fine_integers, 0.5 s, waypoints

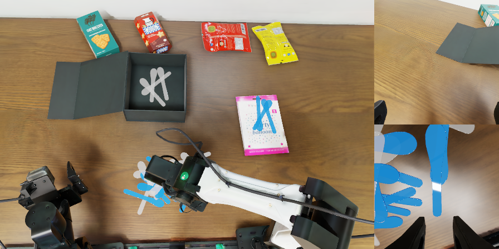R 132 -30 71, -1 -4 -100, -54 -84 4, 25. L 211 304 135, 89 25 -39, 30 -95 8, 90. Camera 31 45 924, 33 -10 -94, -11 -99 7
13233,-3002,7095,29753,-8748,44,2464,21124,30380,13506,-24978,-4529,-16708,8960

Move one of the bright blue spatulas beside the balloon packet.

12377,-3112,6018,29943,-8668,-150,2338,21127,30380,13518,-24974,-4524,-16713,8960
